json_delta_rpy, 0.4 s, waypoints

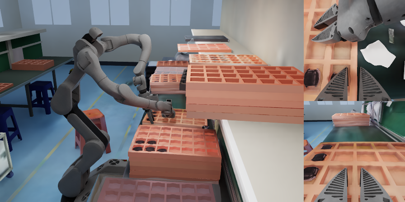R 530 164 75, 4 84 -54, 100 -6 -1, 38. L 403 54 77, 28 0 -96, -5 -100 -1, 33. Camera 584 -1831 931, -9 93 -34, 100 10 0

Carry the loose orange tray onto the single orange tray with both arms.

{"right": {"position": {"x": 0.4, "y": -1.6, "z": 13.7}, "rotation": {"roll": -0.3, "pitch": -0.1, "yaw": 0.0}, "grip": 0.35}, "left": {"position": {"x": 0.3, "y": 0.2, "z": 14.8}, "rotation": {"roll": 0.1, "pitch": 0.1, "yaw": 0.0}, "grip": 0.29}}
